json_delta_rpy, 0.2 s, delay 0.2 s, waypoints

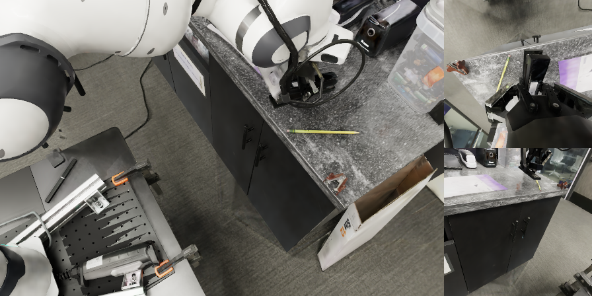R 769 57 78, 20 -3 -98, 14 99 0, 37. Camera 367 -263 706, 22 39 -89, 87 -49 0

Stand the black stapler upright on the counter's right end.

{"arm": {"position": {"x": 18.1, "y": -65.0, "z": 0.4}, "rotation": {"roll": 0.2, "pitch": 0.0, "yaw": 0.4}, "grip": 0.00}}
